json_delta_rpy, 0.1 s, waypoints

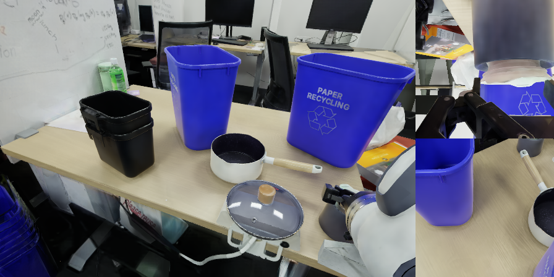R 319 57 101, 33 -80 -50, 92 38 0, 75. Camera 265 527 459, 65 -54 -54, -62 -78 3

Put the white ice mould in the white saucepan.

{"arm": {"position": {"x": -2.3, "y": -0.3, "z": 51.3}, "rotation": {"roll": 0.6, "pitch": 0.5, "yaw": -0.4}, "grip": 0.74}}
